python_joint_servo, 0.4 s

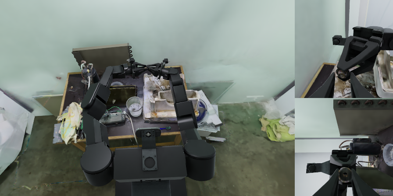R joints -44 4 11 -66 -101 -19 58, 620 -24 266, 41 91 0, 0 0 -100, 19. L joints 67 -14 -58 34 48 -63 5, 619 -2 265, 20 -98 -8, -98 -20 0, 23. Camera -119 -3 1198, 48 0 -88, -4 -100 -2
right.servo_j([-0.768, 0.070, 0.188, -1.144, -1.760, -0.325, 1.007])
right.gripper.move(0.019)
left.servo_j([1.172, -0.248, -1.007, 0.600, 0.830, -1.100, 0.095])
left.gripper.move(0.023)

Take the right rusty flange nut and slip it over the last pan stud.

right.servo_j([-0.773, 0.103, 0.184, -1.129, -1.756, -0.304, 1.040])
right.gripper.move(0.000)
left.servo_j([1.240, -0.342, -1.054, 0.582, 0.775, -1.183, 0.008])
left.gripper.move(0.024)
